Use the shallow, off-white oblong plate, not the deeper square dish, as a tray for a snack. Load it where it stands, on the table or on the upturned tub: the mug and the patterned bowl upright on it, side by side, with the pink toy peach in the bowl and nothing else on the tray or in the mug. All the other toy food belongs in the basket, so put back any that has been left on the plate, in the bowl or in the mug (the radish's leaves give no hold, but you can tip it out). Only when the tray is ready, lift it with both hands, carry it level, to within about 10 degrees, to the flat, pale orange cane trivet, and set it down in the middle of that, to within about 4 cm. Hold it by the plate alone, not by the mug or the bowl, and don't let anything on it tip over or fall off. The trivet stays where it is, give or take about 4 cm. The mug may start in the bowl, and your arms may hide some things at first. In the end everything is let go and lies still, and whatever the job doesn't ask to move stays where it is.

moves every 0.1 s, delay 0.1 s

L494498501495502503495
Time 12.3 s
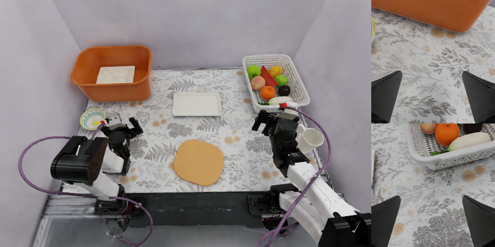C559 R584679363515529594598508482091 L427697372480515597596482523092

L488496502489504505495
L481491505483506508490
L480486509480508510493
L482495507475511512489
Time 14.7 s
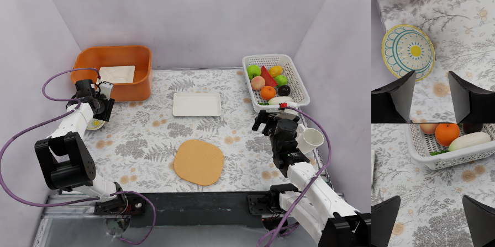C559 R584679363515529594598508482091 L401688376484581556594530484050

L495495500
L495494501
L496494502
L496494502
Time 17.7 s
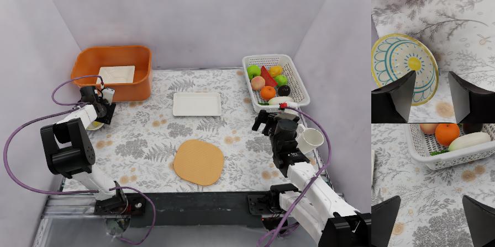C559 R584679363515529594598508482091 L396702381482582555594531484050

L503507497
L502504499
hold
hold
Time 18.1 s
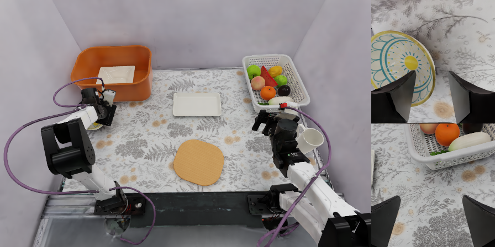C559 R584679363515529594598508482091 L397704380482582555594531484050

hold
hold
hold
L501501499500500499460
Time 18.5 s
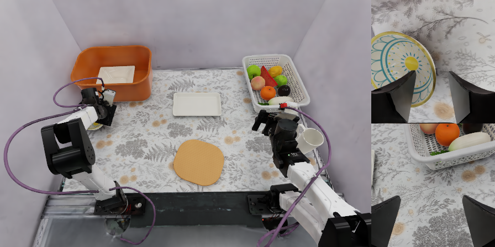C559 R584679363515529594598508482091 L397703380482581555594531484050

L501501499500500499460
L501500500500500499462
L500499500500500500488
L500499500500500500495
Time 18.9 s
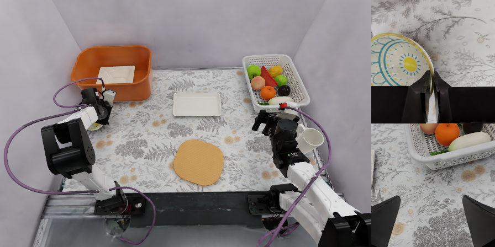C559 R584679363515529594598508482091 L397704380483582555594531484004

hold
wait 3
L500490500
L500480500
L506464499
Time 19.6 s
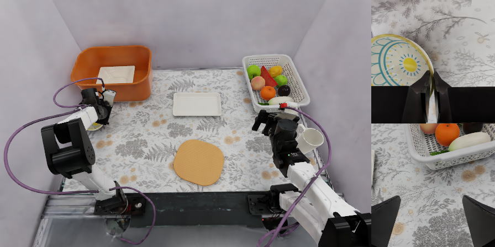C559 R584679363515529594598508482091 L397704380483582554594530483004

L512450500501501500496
L525447502504503501496
L535449504506504502496
L546457504507505502496
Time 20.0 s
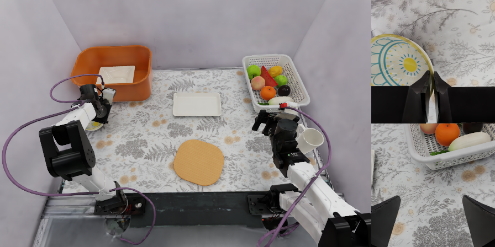C559 R584679363515529594598508482091 L402697378487585552594527479004

L532468504505503502496
L528471503505501503496
L528471503506500503496
L536467503507501504496
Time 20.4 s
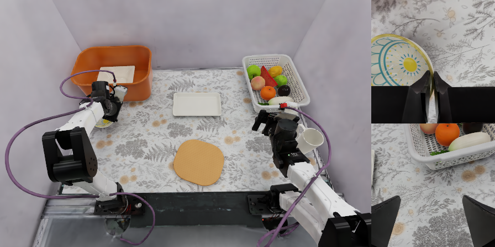C559 R584679363515529594598508482091 L416694376491586550592526472004

L530467505508501503496
L529467505508501503496
L528468504508500503496
L535467504508501503496
